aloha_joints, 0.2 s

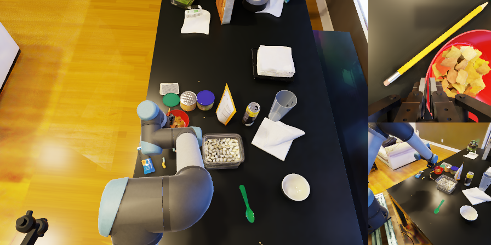R joints -177 -45 91 -147 -102 -43, 711 123 56, 20 -20 -96, 68 -68 28, 3. Camera 199 46 1116, 46 0 -89, 0 -100 0
[-3.085, -0.793, 1.588, -2.557, -1.783, -0.754, 0.04]

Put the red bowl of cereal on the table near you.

[-3.084, -0.820, 1.585, -2.532, -1.783, -0.753, 0.01]
